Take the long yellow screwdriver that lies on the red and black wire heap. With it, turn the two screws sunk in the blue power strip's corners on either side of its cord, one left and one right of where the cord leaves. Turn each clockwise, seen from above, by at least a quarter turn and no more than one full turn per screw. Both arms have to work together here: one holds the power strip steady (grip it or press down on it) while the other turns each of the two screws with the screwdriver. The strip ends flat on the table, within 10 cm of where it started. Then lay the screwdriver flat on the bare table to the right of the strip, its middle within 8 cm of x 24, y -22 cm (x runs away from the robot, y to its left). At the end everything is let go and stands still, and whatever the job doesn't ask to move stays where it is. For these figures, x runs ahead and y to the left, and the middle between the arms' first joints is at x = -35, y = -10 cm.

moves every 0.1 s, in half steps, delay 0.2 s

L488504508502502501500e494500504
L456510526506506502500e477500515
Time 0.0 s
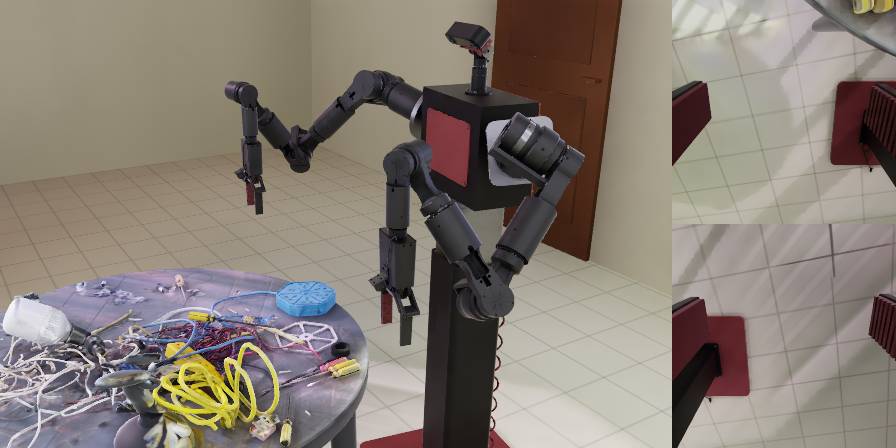C520 R438685783502600500464501593088e471652823 L532682578501600500468501595087e576654567

L413520555509510503500e455498530
L378526583512516507500e435496544
L352530601512520509500e421490558
L334530614509522510500e412482570
L328528620504526512500e408474577
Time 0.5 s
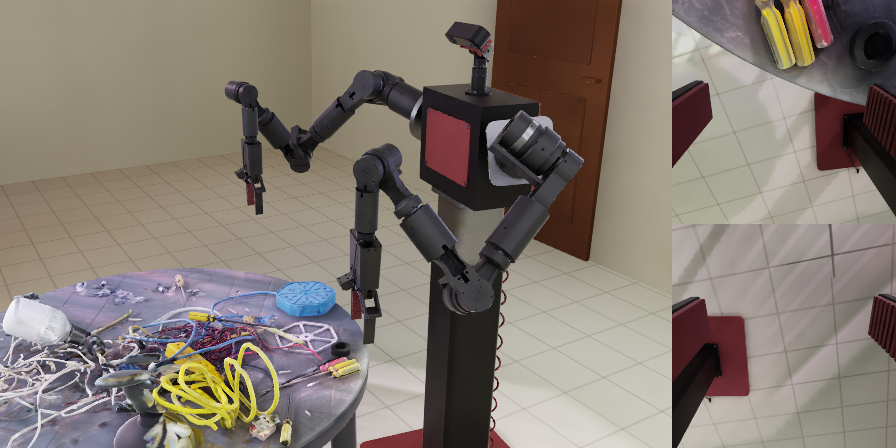C520 R438685783502600500464501593087e471652823 L511687592497600508478491597086e566653574

L333522617498526516500e413466579
L343516608492526516500e422460580
L364510592488526515500e432458575
L387502576488522515500e446460565
L415498552489516513500e463470548
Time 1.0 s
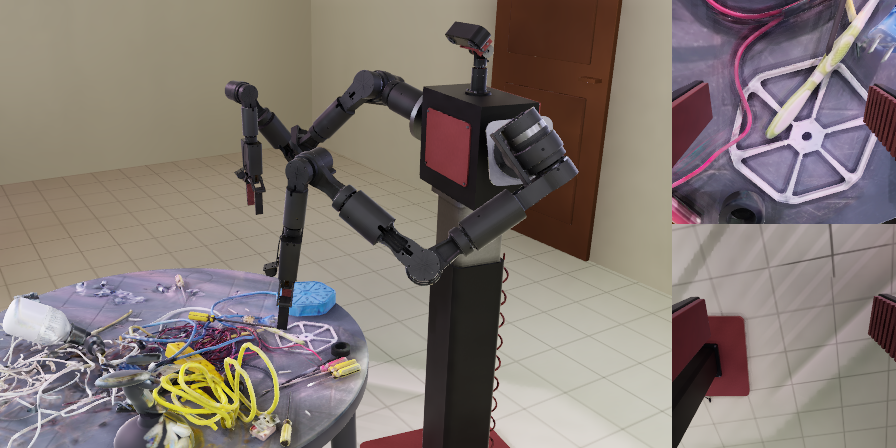C520 R438685783502600500464501593087e471652823 L467694622487599510504490599086e545646593

L451496529493508508500e479480528
L482498508e492492510
hold
L501500496
L501500496
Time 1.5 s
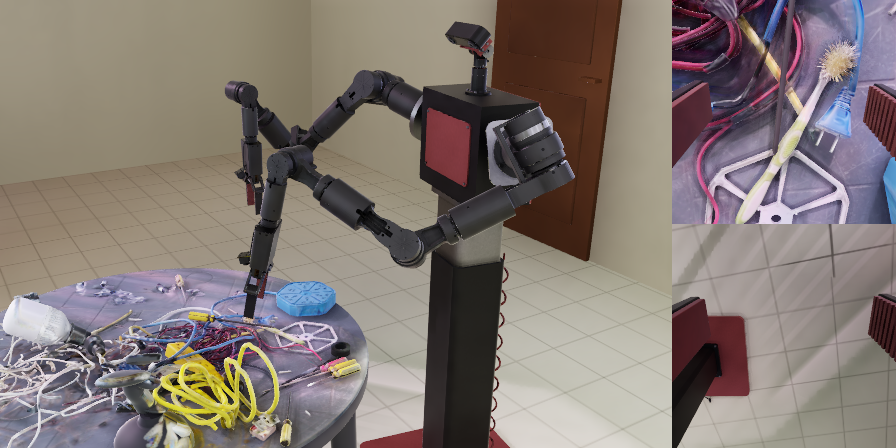C520 R438685783502600500464501593087e471651824 L452694632480598506514496599086e538640602

L501500496
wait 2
R500500500498452499483 L501506496498506499460
R500500500497404501483 L501512496497510501460
R499500504499396502487 L501514496497508501460
R500500504499398502500e476446572 L501516496498508499462
R500500504500444500500e482458553 L501508498498506499481
R500500506500448500500 L499508497500504500494
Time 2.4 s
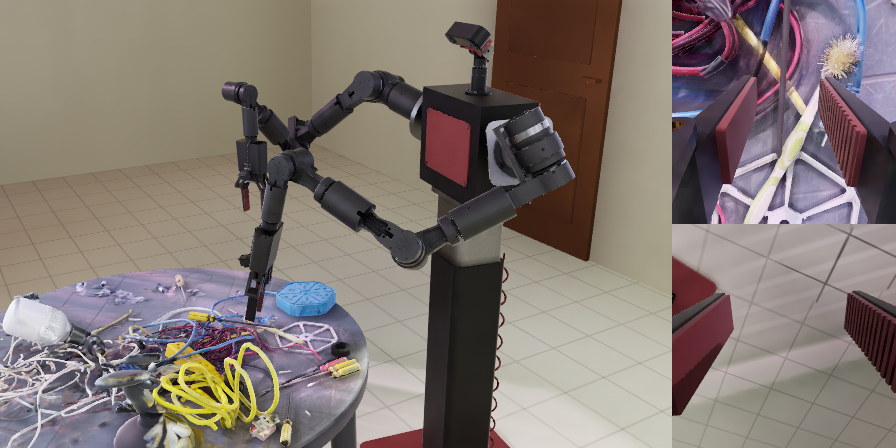C520 R438685782502600499413502550067e468647832 L452696632480598506521499598032e538641602

R499500502497424501500 L499510497
R499500504500436500500 L501510498498502499500
R499500502500444500500 L500510500
R500500500498442499500 L498508499
R501500503499446502500 L500508500500502500500
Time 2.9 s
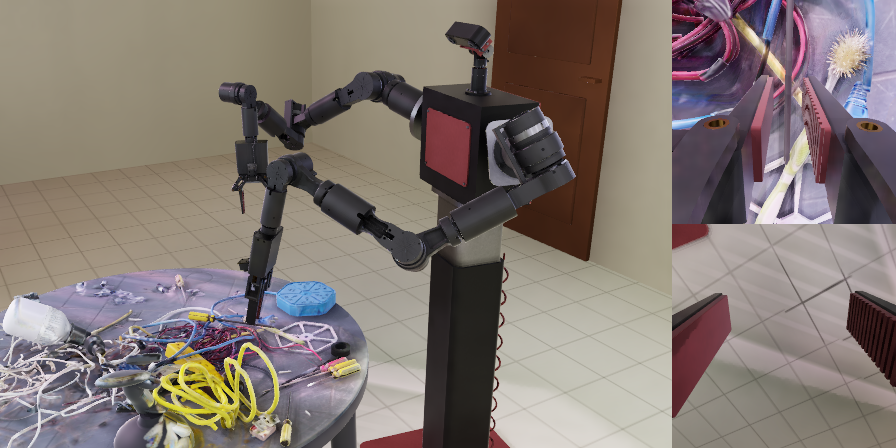C520 R438685783503600500400503497068e465638842 L452698631480598505524500597018e539641602

R501500503499456502500 L499508502
R499500502500458500500 L499508502
R499500502500460500500 L500506500
R499500502500464500500 L498506499
R500500500500468500500 L498506499
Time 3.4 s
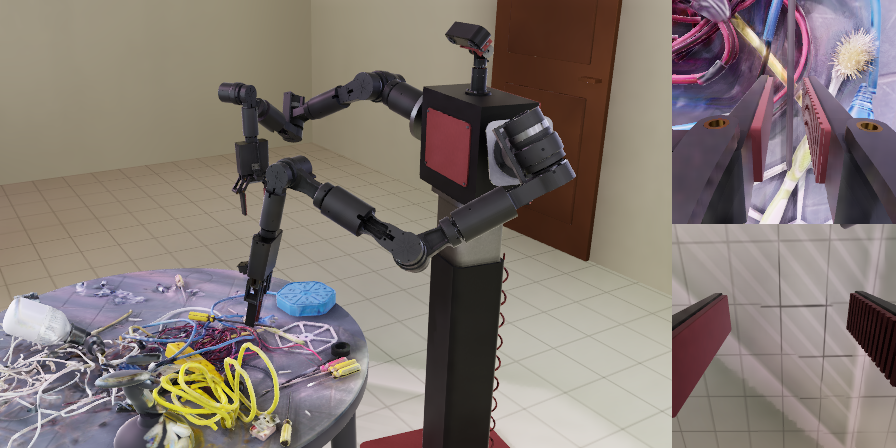C520 R438685783502600500416502446068e464632846 L451700631480598505524500597018e539642602

R500500500500470500500 L500506500
R500500500498468499500 L500504500
R499500502498482499500
R499500502500484500500 L500504500
R502500501500472500500 L499506502
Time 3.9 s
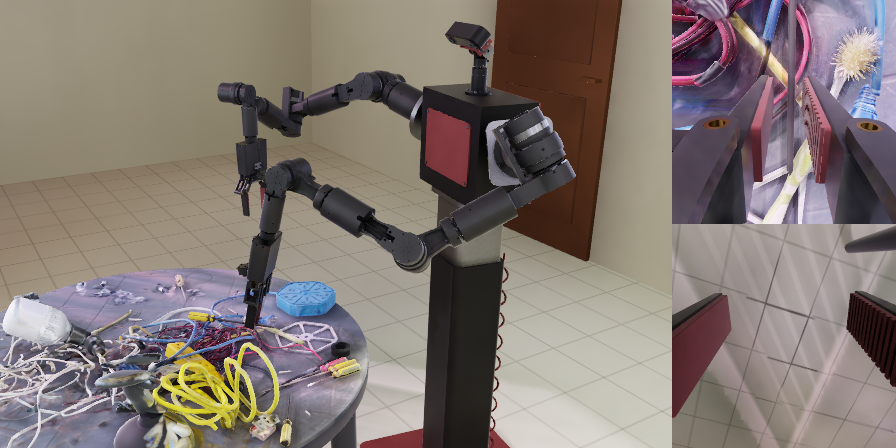C520 R438685783503600500436501423068e463629848 L451701631480598505524500597018e539642602

R500500500499468502500 L499506502
R500500500499468502500 L499504502
R500500500500468500500 L500504500
R499500502500468500500 L500506500
R502500501500474500500 L500506500
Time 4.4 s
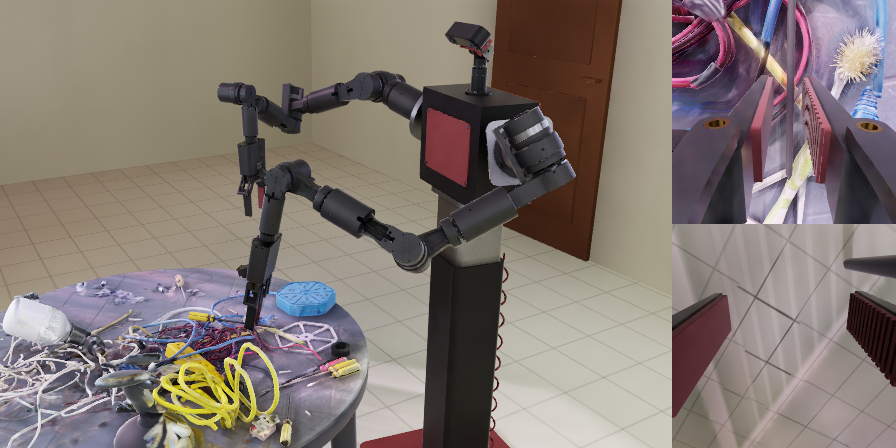C520 R438685783502600500459501409068e462627850 L451702631480598505524500597018e539642602

R500500500500488500500 L500502500500500500481
L500500500500500500481
L500500500500500500490
hold
hold
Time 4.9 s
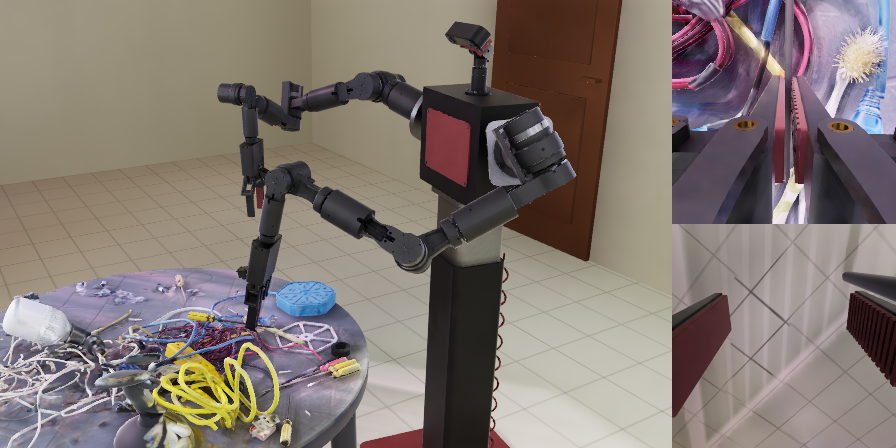C520 R438686783503600500473501404068e462625851 L451703631480598505525500597003e540643602

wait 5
L506464507504508506496
L512428513508514512496
L520436516513520517496
L525456520516524521496
L531470520518524521496
L530470522518526521496
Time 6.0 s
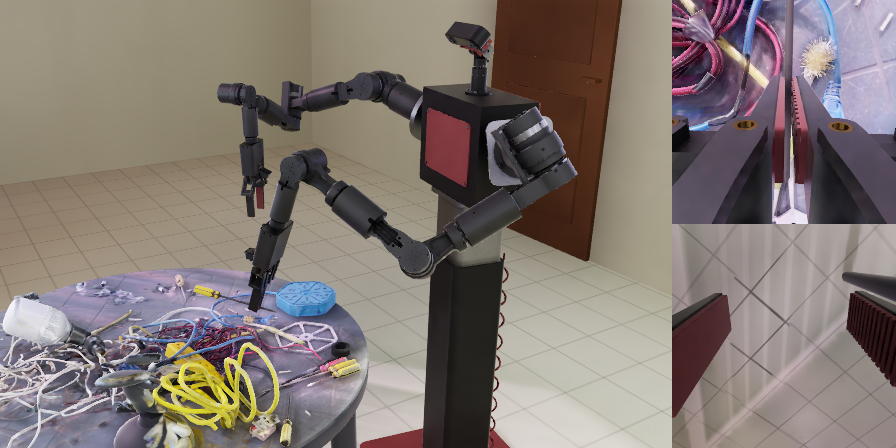C520 R438686783503600500473501404068e462625851 L454691635471595515537496593004e544646597

L531472520516526521496
L529472519518524521496
L528470521518524521496
L530470522518526521496
L530470522518526521496
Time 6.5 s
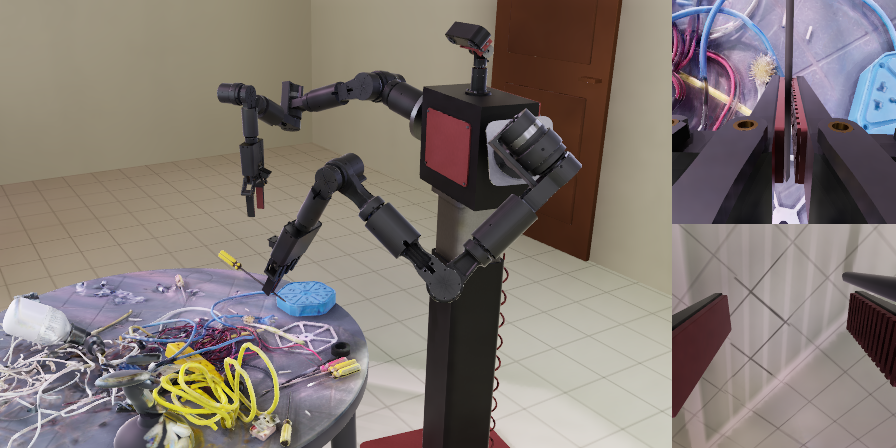C520 R438686783503600500473501404068e462625851 L461683641460583538560493580004e558656588

L531472520516524519496
L531472520516524519496
L530470522518524520496
L530470522518524520496
L530468522518526520496
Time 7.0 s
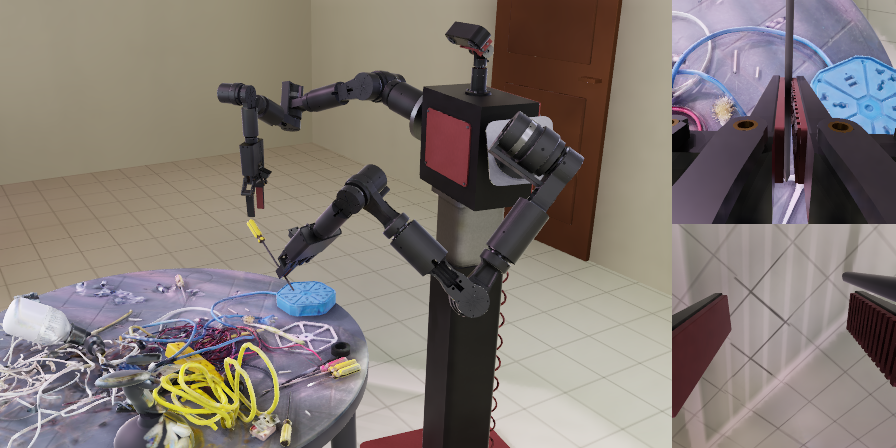C520 R438686783503600500473501404068e462625851 L468675647457569558577496563004e570662584

L517482513511514510496
L504496501
hold
hold
hold
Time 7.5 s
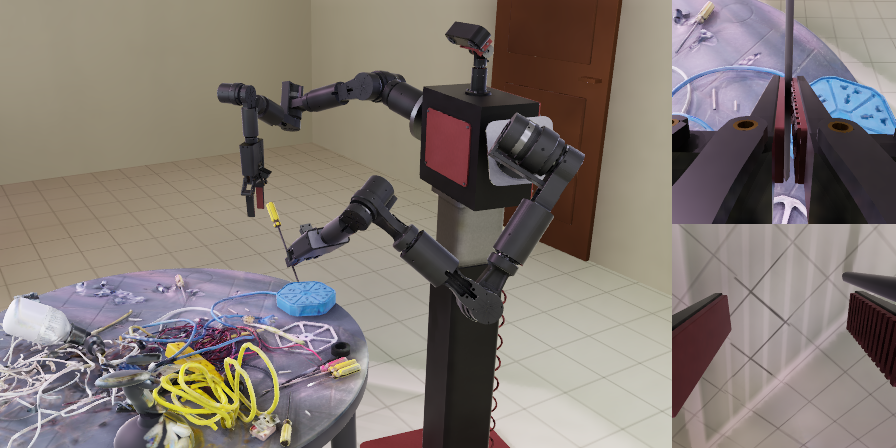C520 R438686783503600500473501404068e462625850 L473669650459556572587500550004e576665583

R502500488496498499500e499502497
R505496453489488496500e495502485
R511486408477476492500e485500465
R516474363468466488500e479498447
R522458331460456487500e474492431
R529438306455452490500e472486419
R537420296452450493500e471476411
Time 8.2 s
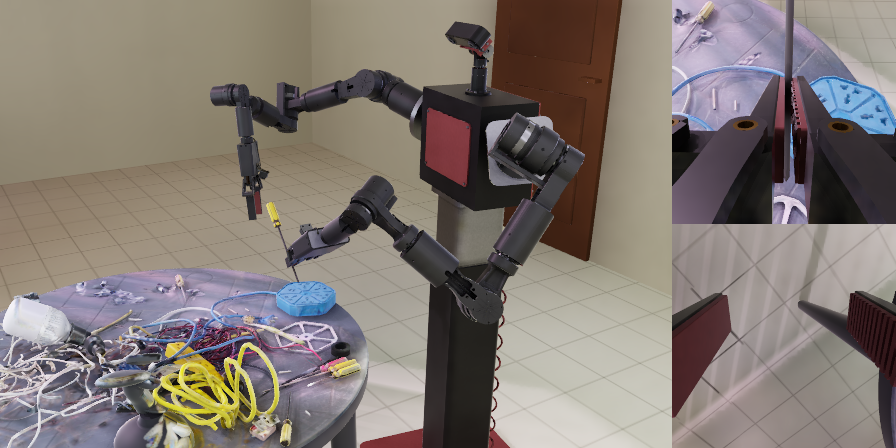C520 R440682761511598483494484402068e459624842 L473669650459556572587500550004e576665583

R544406294449448498500e473466407
R546396301452450504500e476456404
R546392319455456507500e481448408
R543392337459462508500e486444416
R536402362465468513500e492442424
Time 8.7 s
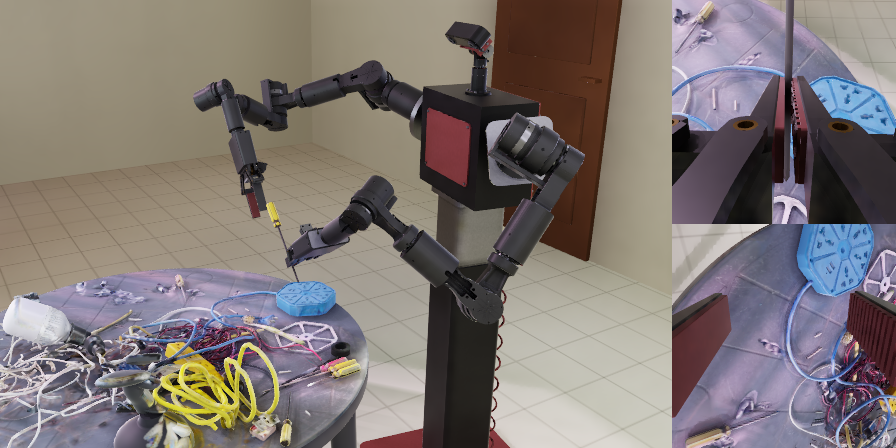C520 R450660709529583452537444426068e452617820 L473669650459556572587500550004e576665583

R528416389472474513500e495446438
R522434418479482509500e500458455
R512462455490492505500e501476473
R506486483e500490489
R501498496
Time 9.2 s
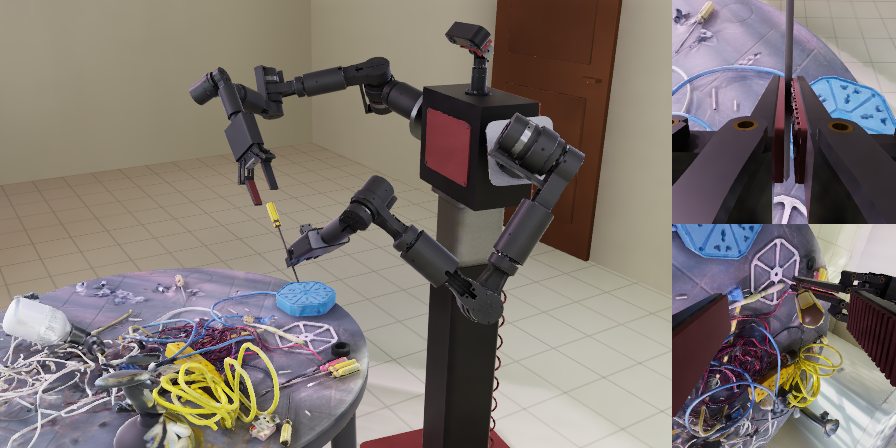C520 R458639680535571439558433455068e451605804 L473669650459556572587500550004e576665583

hold
hold
hold
R503504491500500500474
R509508482499498502474
R510510478499498502481
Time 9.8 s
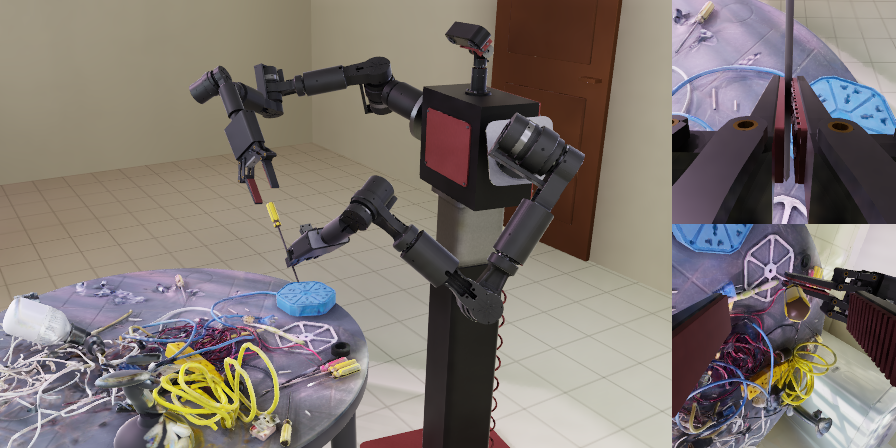C520 R458638678536571439559432456065e451604803 L473669650459556572587500550004e576665583

R509510482
R507512486500500500505
R507512488
R506512489
R506510489e505518487
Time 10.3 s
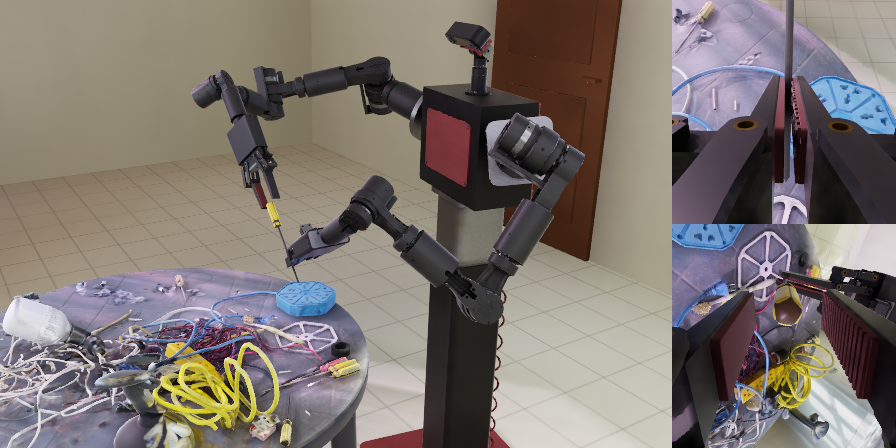C520 R460640673535571439560433457041e451605800 L473669650459556572587500550004e576665583

R505510491e505518487
R505508491
R505506493
R504506495
R504508495
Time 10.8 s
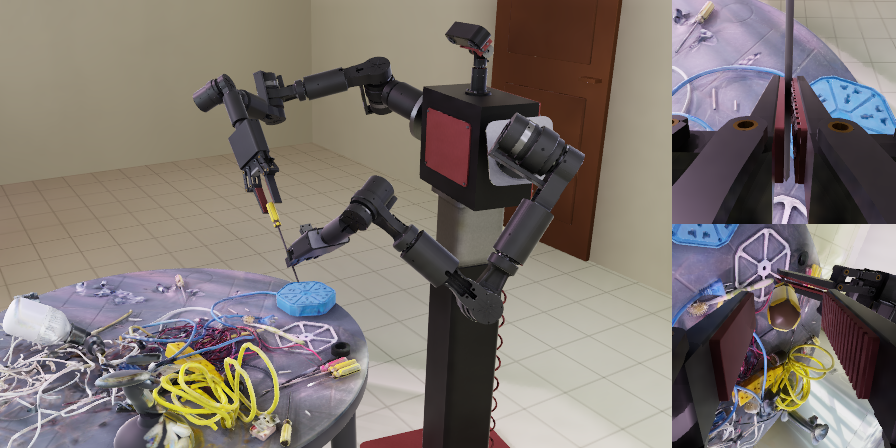C520 R462642671535571439560433457041e452608797 L473669650459556572587500550004e576665583

R504508495
R503508497
R501506496
R501504496
R503504497
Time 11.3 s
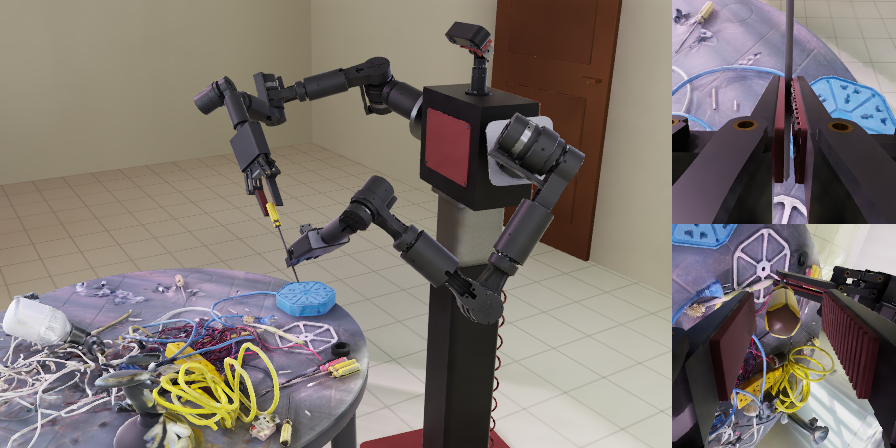C520 R462644670535571439560433457041e453608796 L473669650459556572587500550004e576665583

R503506497e505514493
R501504496e505514493
R501504496
R503504497
R503504497
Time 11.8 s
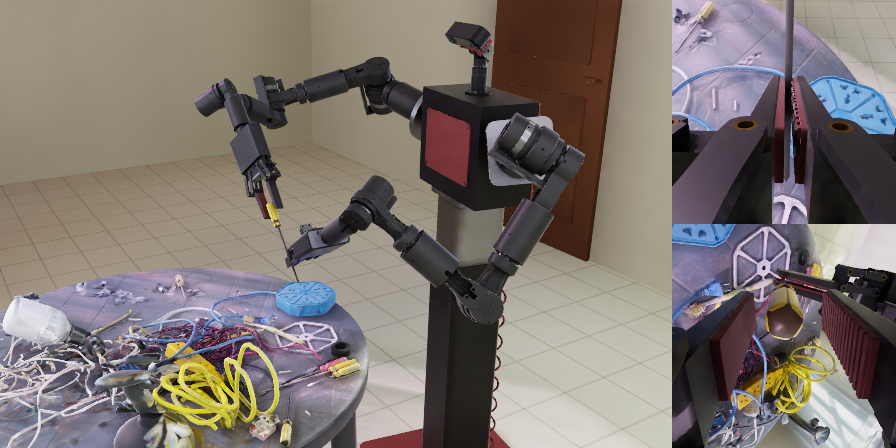C520 R463645668535571439560433457041e453610795 L473669650459556572587500550004e576665583

R501504496
R501504496
R503504499
R503504499
R501504498
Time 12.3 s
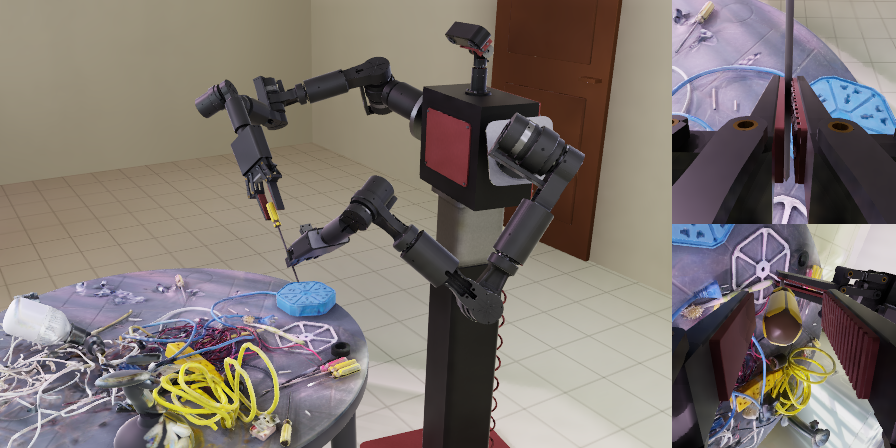C520 R463645668535571439560433457041e454611794 L473669650459556572587500550004e576665583

R501502498500500500460
R500502500500500500460
R500502500500500500471
R500500500500500500484
R500500500500500500484
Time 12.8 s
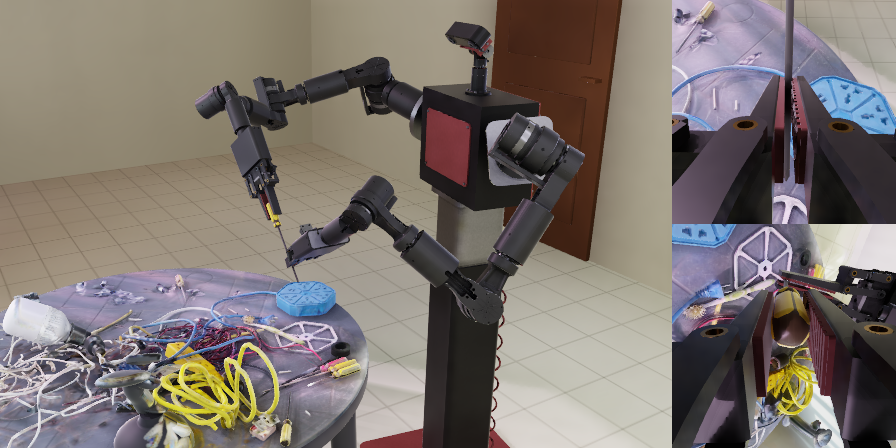C520 R463646668535571439560433457018e454611794 L473669650459556572587500550004e576665583

R500500500501500498484
hold
hold
hold
hold
L500500500499500502540
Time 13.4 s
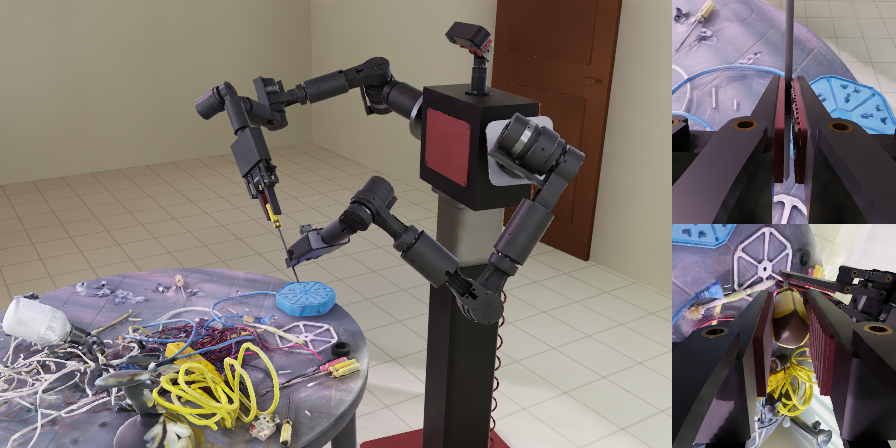C520 R463647668535571439560433457017e454611794 L473670650459556572587500550004e576665583

L500500500499500502540
L500500500500500500539
L500500500500500500519
L500500500500500500505
hold
hold
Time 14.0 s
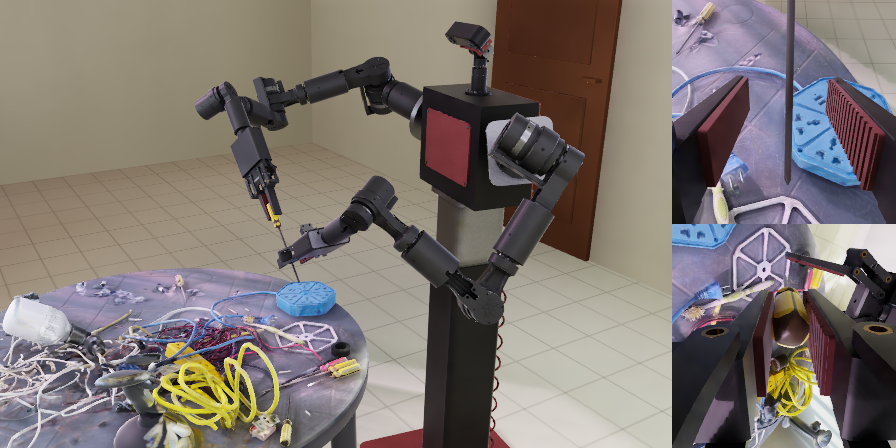C520 R463646667536571439560433457017e454610793 L473669650458556572587500550048e577665583

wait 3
R504504501511502510490 L504508495
R505506504523504519490 L509514488
R506502502519502518490 L509518499500498500500
R504498500514500514490 L508520512500496500500
R504502501515502512490 L508522518502496501500
R504502500514502509490 L505520515
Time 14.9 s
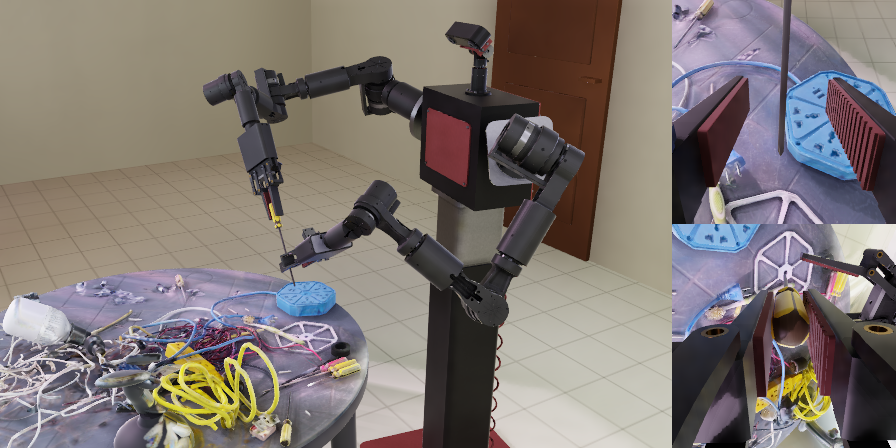C520 R464647668527581448565445447017e454604788 L475672650458556572586500551048e579666584

R503500499511500510490 L505520515500496500500
R504502501513502511490 L506520519500494500500
R504502501513502511490 L507522522
R504502501513500511490 L506520519502496501500
R504500501514502509490 L506520517
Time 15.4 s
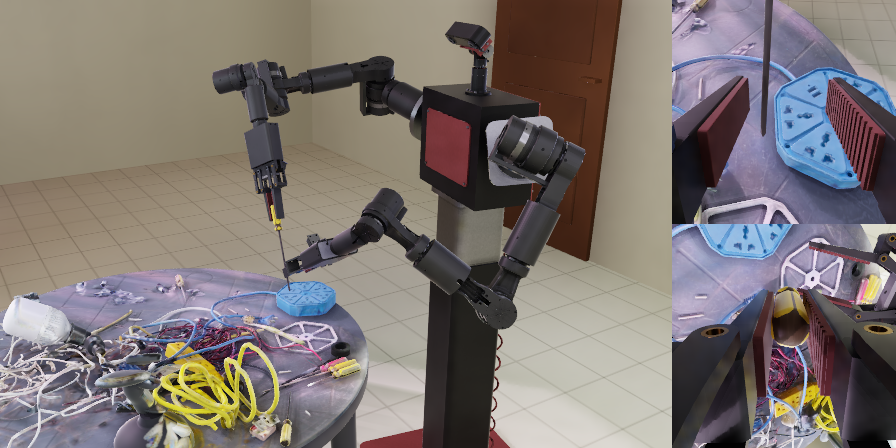C520 R464648669518588457567457440017e456598782 L476677654455555570584500554048e585669587

R504500500514502509490 L508522520500496500500
R504502500513500511490 L506522519500494500500
R504502501513502511490 L506520519
R504502501513502511490 L506522519502496501500
R504502501513502511490 L506522519
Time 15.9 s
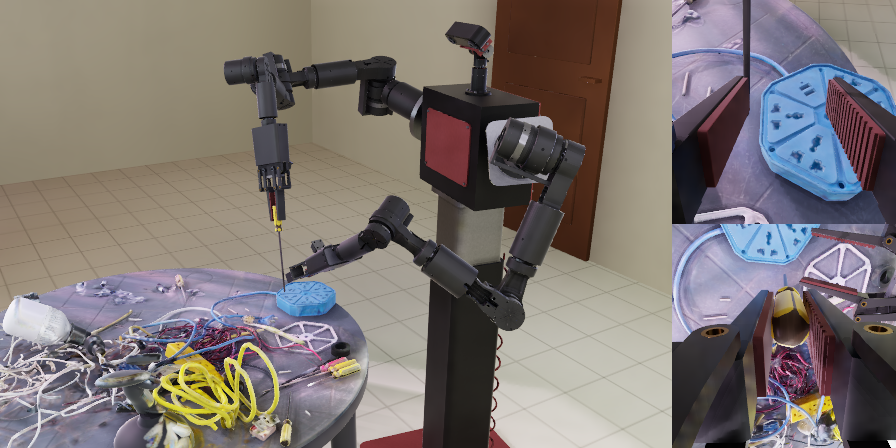C520 R465649669508595469570472434017e461591772 L477683659452555569582500557048e591673593

R504502501514502509490 L508522520500496500500
R504502501514502509490 L506520519
R502500501508500507490 L504512512e516498491
R504502501505500504490 L505510510502496501500e516498487
R503506503505500504490 L505516508
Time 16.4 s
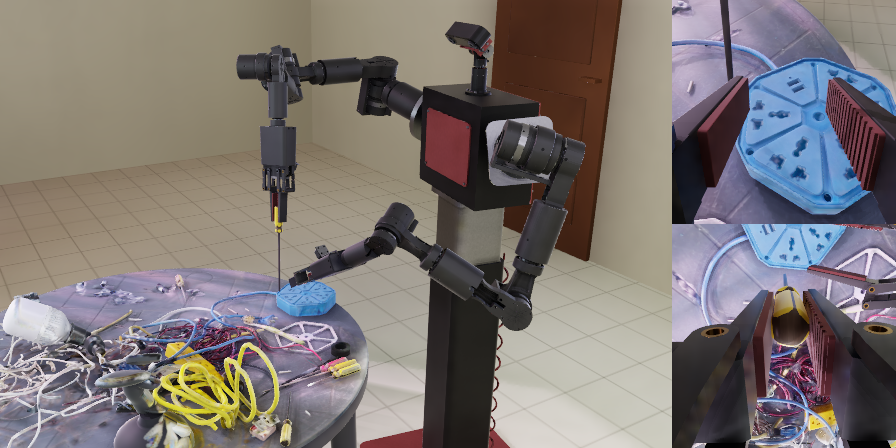C520 R465650670500598480570486430017e467586764 L478687663449554567580501560048e596675597

R503506503507500505490 L506516513
R503504503507502505490 L502514511500498500500
R501504503505502504490 L503512510500496500500
R501504503503500503490 L505510510e513496488
R501502503 L504508508e508494479
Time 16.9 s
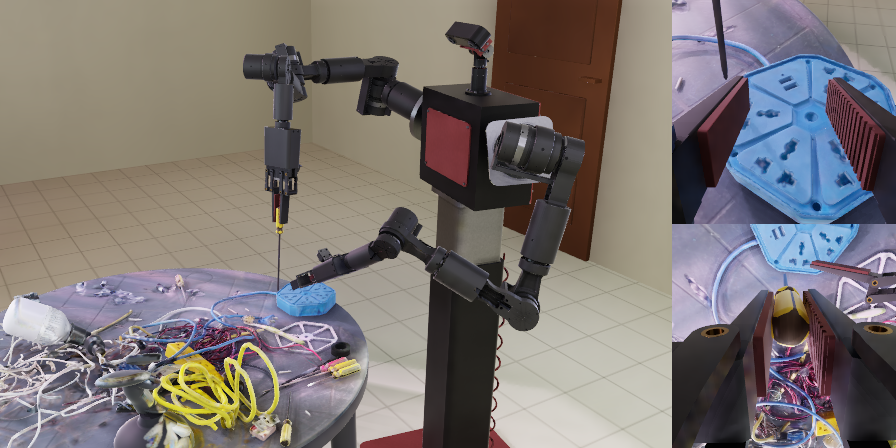C520 R466651671496599486570493429017e470584760 L479691666447553566578501562048e600675597

R501502503 L502510505
R501504503 L500508504500498500500
R501504503 L502508507
L502506505
R499502502 L502506505500498500500e507496486
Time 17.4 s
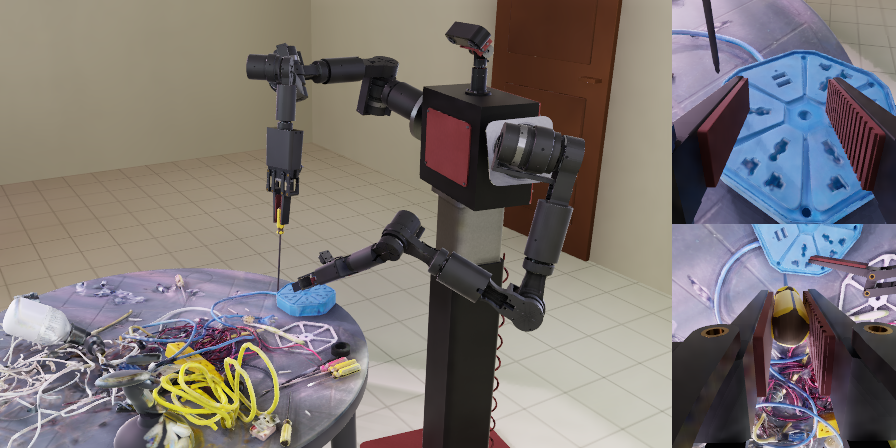C520 R467652671494599487570494429017e471584760 L480693668446553565578501563048e602675596

L502506505e508494484
R499502502 L503508503
R501502503 L501506503
L501504503
R499502502 L501504503500498500500
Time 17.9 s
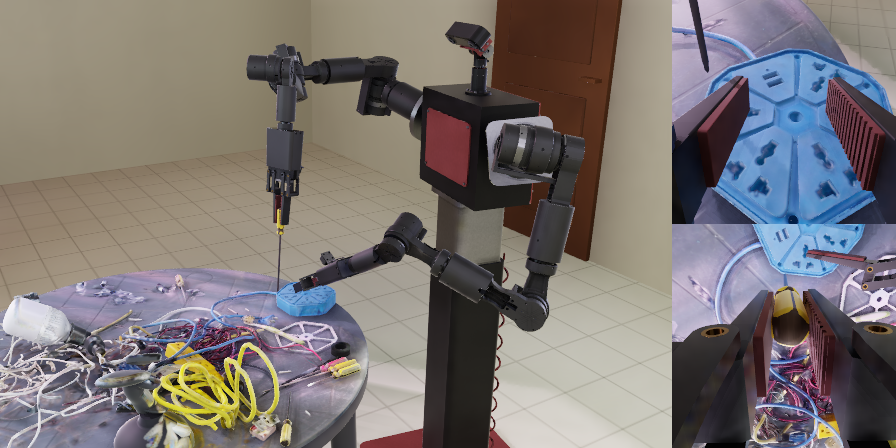C520 R467652672494599487570495429017e470584760 L480694670446553565577500564048e604674595

L501504503
R501502503 L500504504e503496486
R502502501 L500502504e502494484
R500502500 L501504503
R499502502 L502504501
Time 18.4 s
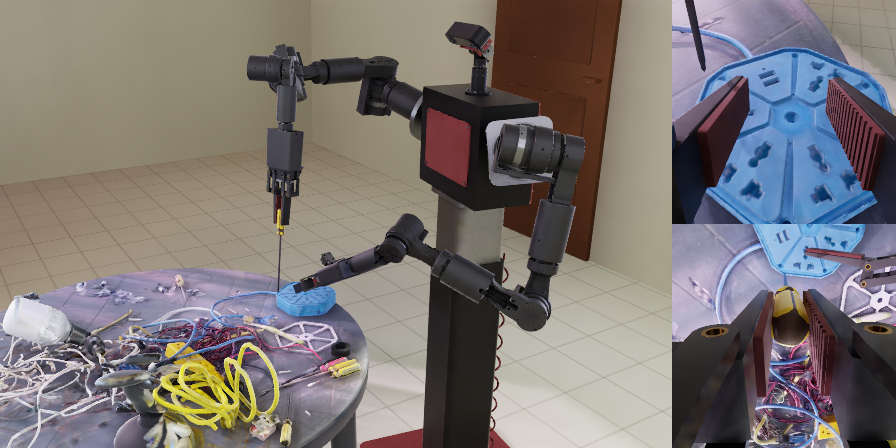C520 R467652672494599487570495429017e470585761 L480695671445553565576500565048e605674595

L501504503502498501500
R499502502 L501504503
R502502501 L503504503
Le500496489
Le498496489
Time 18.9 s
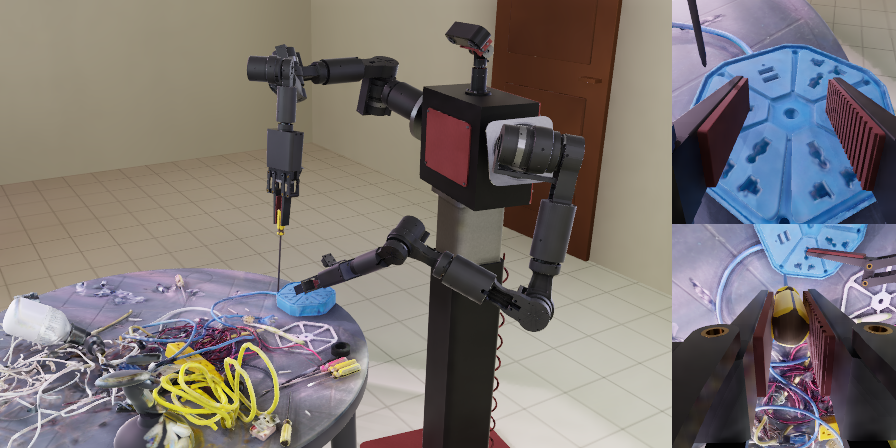C520 R467653672494599487570495429017e470585761 L481696671444552565576500565048e606674594

hold
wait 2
L500502500
L500504500
L500506500
L500506500
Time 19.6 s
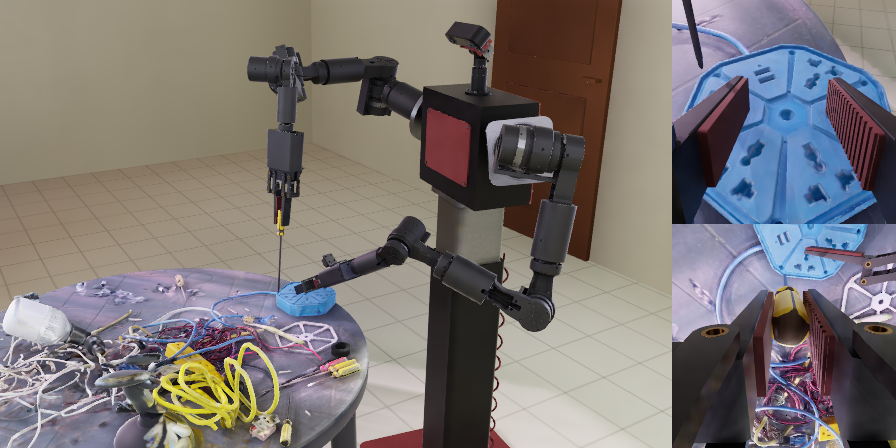C520 R467653672494599487570495429017e470585761 L481696672444552565576500565048e606674593

L500506500
L500504500
L500504500
L500506500
L500506500
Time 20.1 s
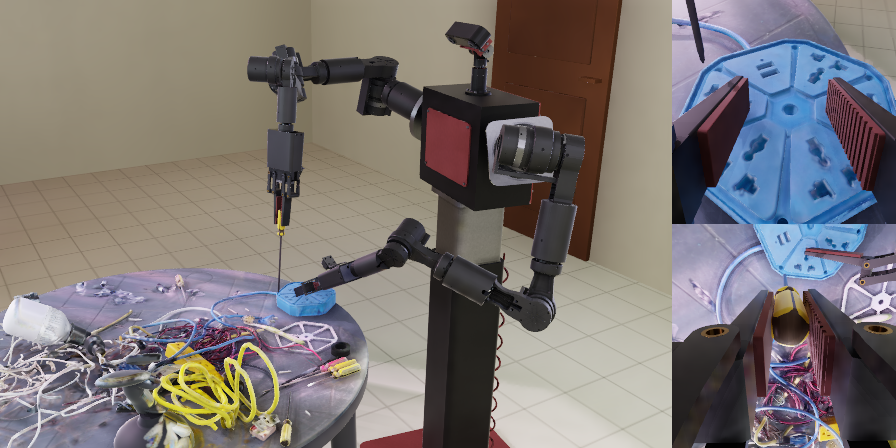C520 R467653672494599487570495429017e470585761 L481697672444552564576500565048e606674593

L500500500
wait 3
L500504500
L500506500
L500506500
L500504500
L501504498
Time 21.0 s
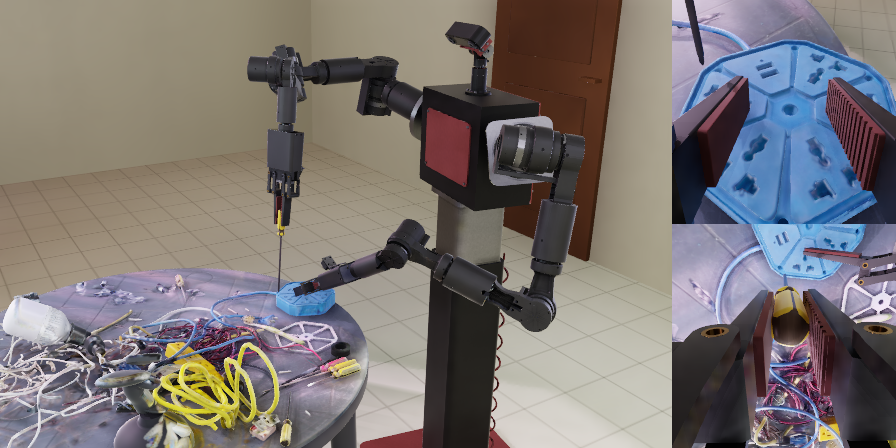C520 R467653672494599487570495429017e470585761 L480697672444551565576500565048e607674593

L503504499
hold
L500504500
L500504500
L501504498
L501504498
L501504498
R499500502
R499502504
R498502506 L502504501
R498500506 L502504501
R498500506 L501504498
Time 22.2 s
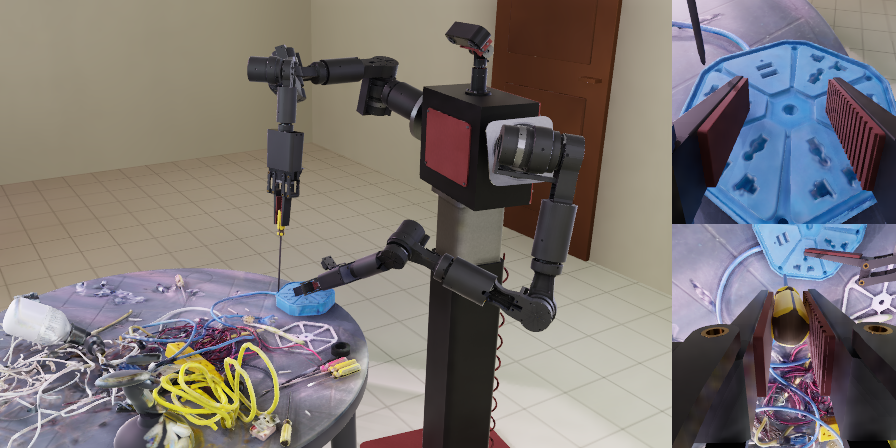C520 R467653673494599487570495429017e469585761 L480697672444551565576500565048e607674593

R498500506 L501504498
R499500504 L501504498
R499502504 L501504498
R499502504
R499504502 L502504501
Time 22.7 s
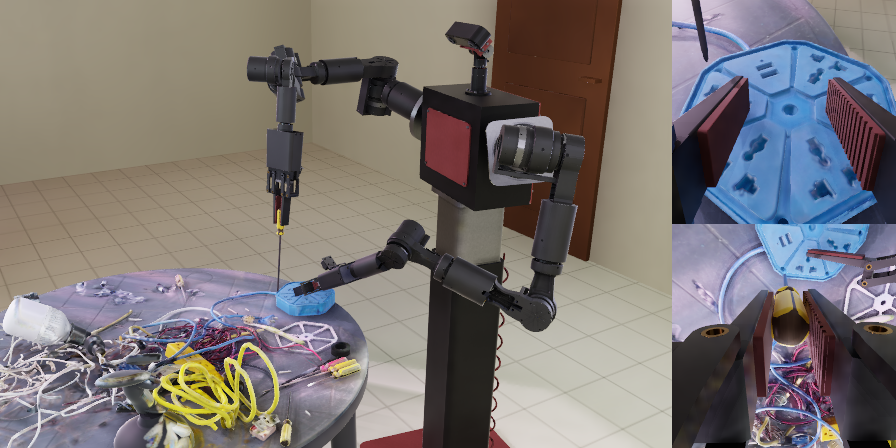C520 R466653674494599486570494429017e468586762 L480697672444551565576500565048e607674593

R500504500 L502504501
hold
L501504498
L501504498
L501504498
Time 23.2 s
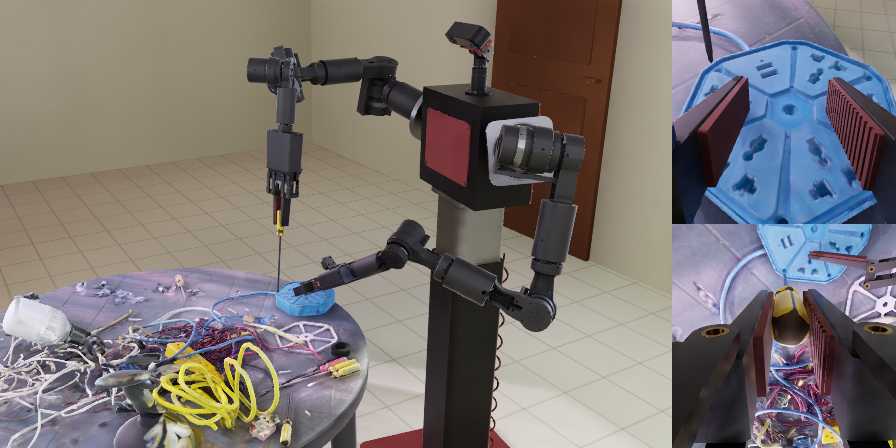C520 R466654674494599487570495429017e468586763 L480697672444551565576500565048e607674593

L501504498
L501504498
L501504498
L501504498
R501502503
R501504503
hold
R501502503
R503502503
R502504501 L502504501
L502504501
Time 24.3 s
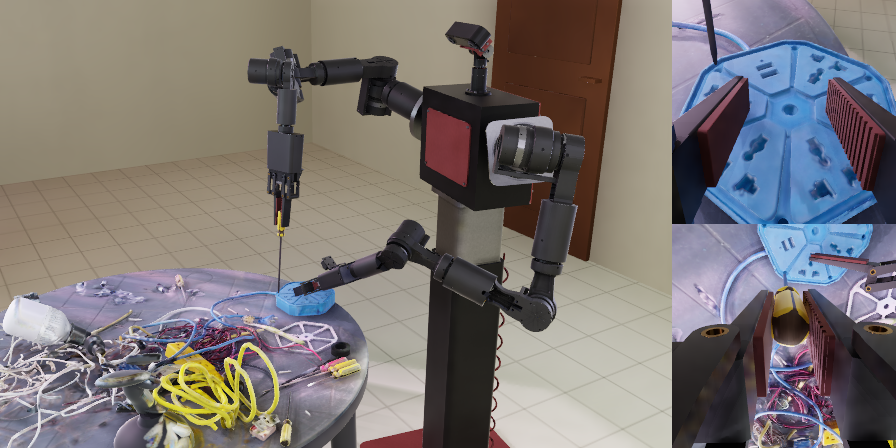C520 R467655675494599487570495429017e468587763 L480697672444551565576500565048e607674593

R500504500
R500504500 L501504498
R498504499 L501504498
R498506499 L501504498
R500504500 L501504498
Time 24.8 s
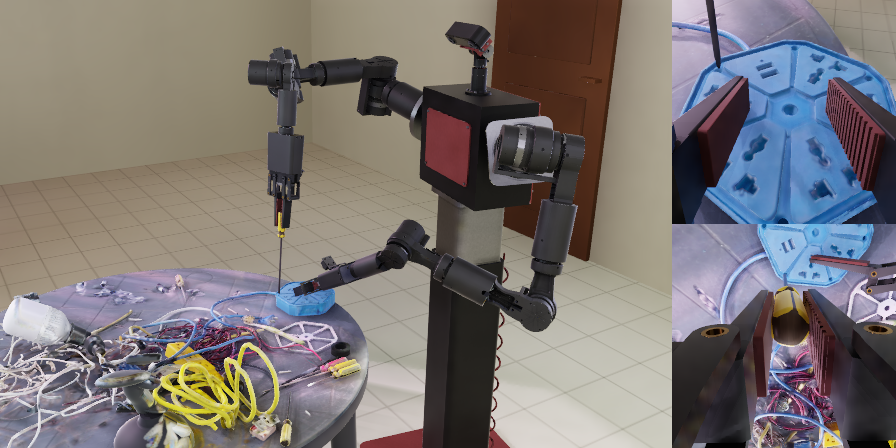C520 R467655675494599487570495429017e467587763 L480697672444551565576500565048e607674593

R500504500 L501504498
R500506500 L501504498
R500504500
L502504501
R500500500
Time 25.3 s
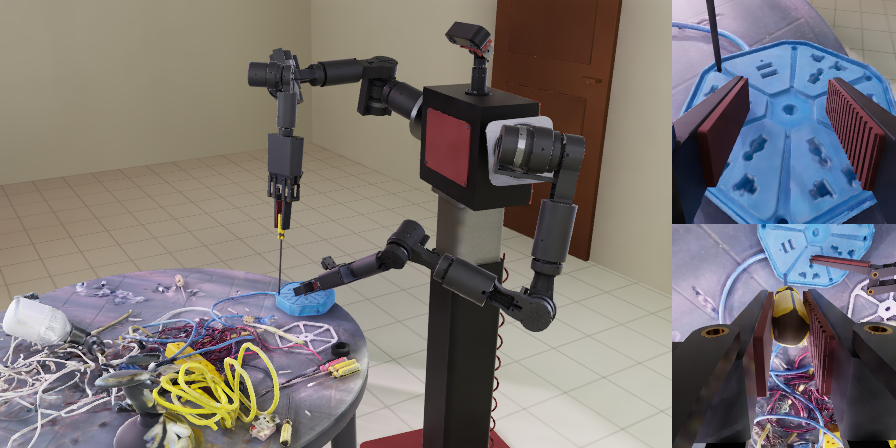C520 R467656675494599487570495429017e467588764 L480697672444551565576500565048e607674593

R500498500
L501504498
L501504498
L501504498
L501504498
L501504498
L502504501
R500502500498544495490 L503504499
R500502500496588488490
R500502500494594487490 L501504498
R501502498494594487490
R500502500494594487490 L500504500
R500502500494594487490 L500504500
R500502500494596487490 L503504499
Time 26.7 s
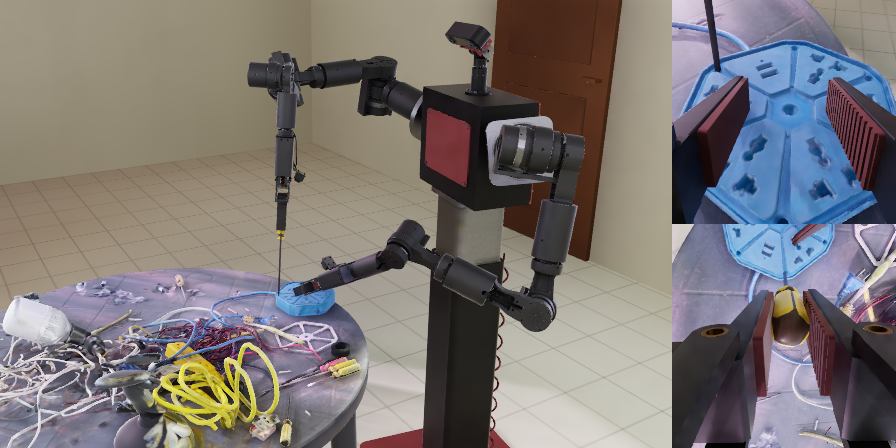C520 R466657675494599487494486401017e467590763 L480697672444551565576500565048e607674593

R502500501495596485490 L503504499
R503500499494594487490
R501502498494594487490 L501504498
R501502498494594487490 L501504498
R500502500494594487490 L501504498
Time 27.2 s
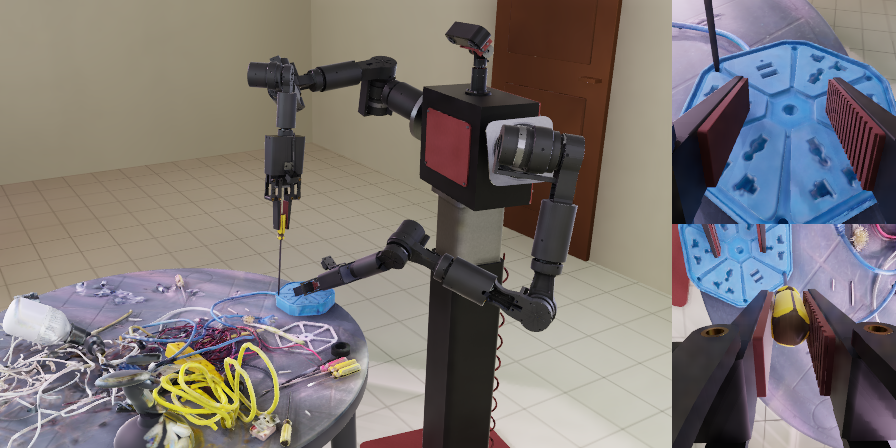C520 R466657675494599487414488450017e468593762 L480697672444551565576500565048e607674593

R502502501495594485490 L503504499
R500502500495594485490
R501500498494596487490
R503502499494596487490
R500502500494596487490
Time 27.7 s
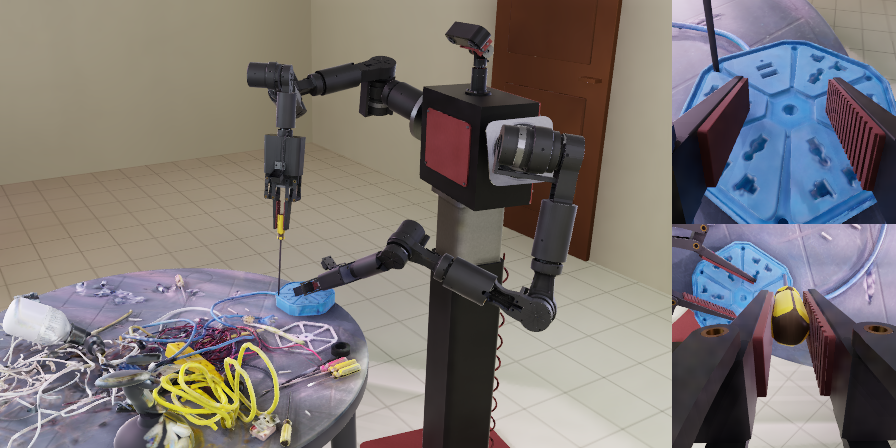C520 R467657675494599487409501542017e469596761 L480697672444551565576500565048e607674593

R500502500494594487490
R501502498498550493490 L500504500
R503502499501506498490
L503504499
hold
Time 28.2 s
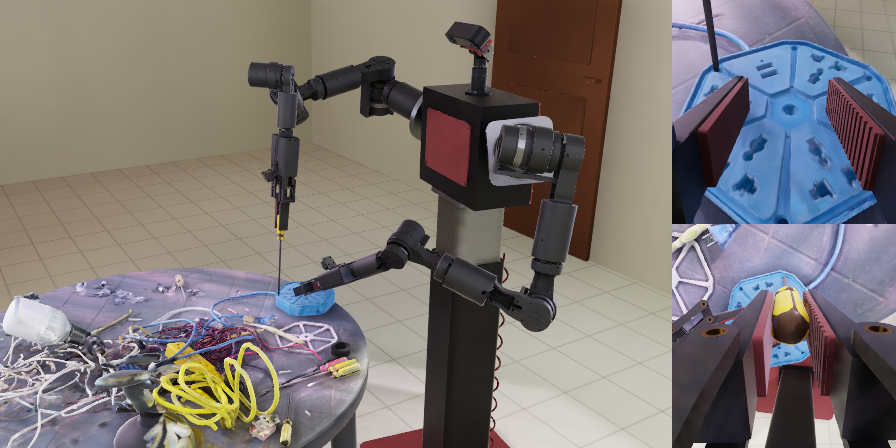C520 R467657675494599487458510590017e470599760 L480697672444551565576500565048e607674593

L501504498
R500500500 L501504498
R500498500 L501504498
L501504498
L502504501
L502504501
L501504498
L501504498
L501504498
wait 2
L503504499
R503472503 L502504501
R504444508 L500504500
R500460504
R500488500 L501504498
L503504499
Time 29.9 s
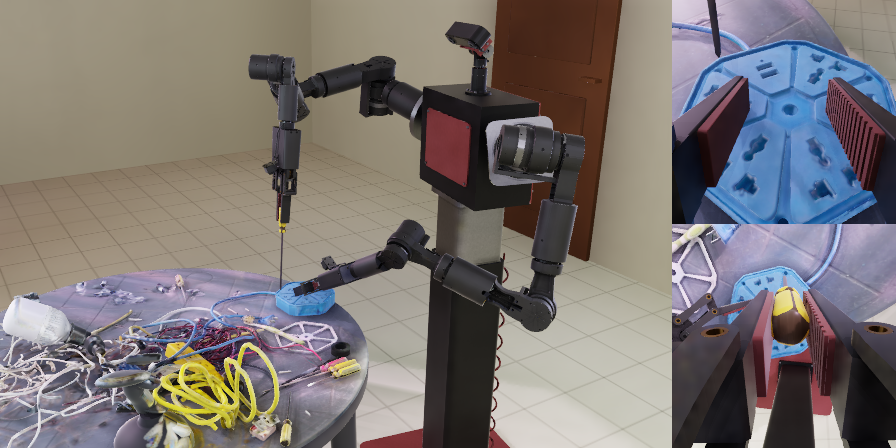C520 R468651676494599487458510590017e471597759 L480697672444551565576500565048e607674593

L503504499
hold
L501504498
L501504498
L502504501
Re500500500 L502504501
R499500502499492502490e499500502
R501500503501484503490e497502503 L501504498
R502500505501478503490e499502502 L501504498
R504500508501472503490e496504505 L501504498
R504500508502468505490e496504505 L503504499
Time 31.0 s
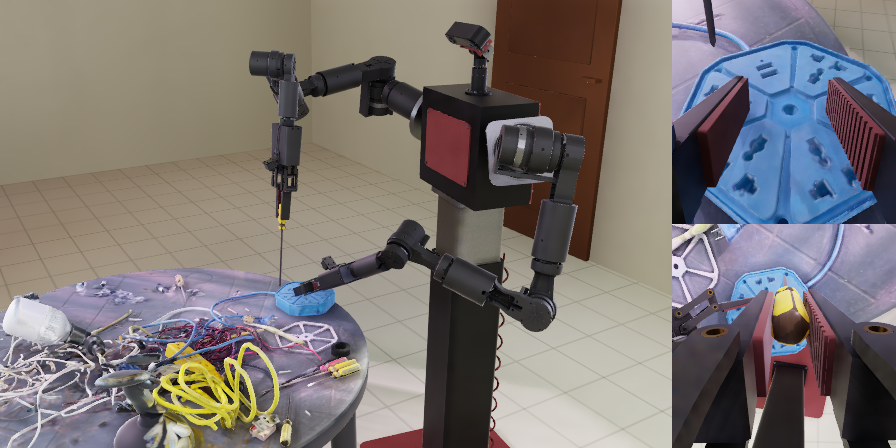C520 R468650676494599486450509586017e470596759 L480697672444551565576500565048e607674593

R504500508502462505490e496506505 L503504499
R505500510502458505490e493506508
R504502512502456505490e492508510 L500504500
R504500512502452507490e492508510
R505502515502450507490e492508510
